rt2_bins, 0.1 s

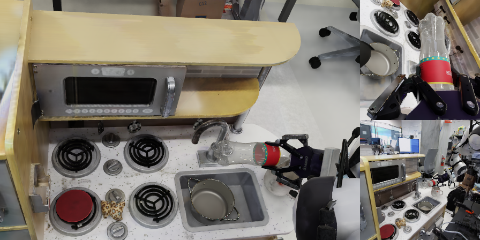R 655 -242 177, 51 76 -41, 68 -7 73, 54. Camera 155 205 949, 61 -23 -76, -14 -97 18

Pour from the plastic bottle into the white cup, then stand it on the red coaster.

0 127 137 133 111 121 134 213
